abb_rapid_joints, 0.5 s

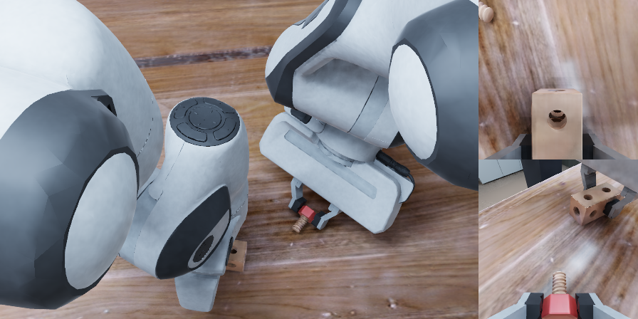R joints 10 36 -3 -120 38 127 -112, 469 -131 19, -39 42 -82, 74 68 0, 24. L joints -24 31 -5 -135 10 166 112, 425 2 18, 0 1 -100, -96 27 0, 29. Camera -19 16 893, 55 -6 -83, -11 -99 0
T_ROB_R: MoveAbsJ [9.8,36.2,-3.1,-120.1,37.8,127.1,-111.7], vmax, fine, tool0;
T_ROB_R: g_MoveTo 24.4;
T_ROB_L: MoveAbsJ [-23.9,30.6,-4.6,-135.4,10.4,165.5,112.5], vmax, fine, tool0;
T_ROB_L: g_MoveTo 29.1;

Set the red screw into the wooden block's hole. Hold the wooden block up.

T_ROB_R: MoveAbsJ [12.2,29.4,-4.6,-123.4,36.0,127.0,-104.7], vmax, fine, tool0;
T_ROB_R: g_MoveTo 0.0;
T_ROB_L: MoveAbsJ [-15.3,26.5,-12.1,-136.6,5.9,163.6,117.9], vmax, fine, tool0;
T_ROB_L: g_MoveTo 0.0;
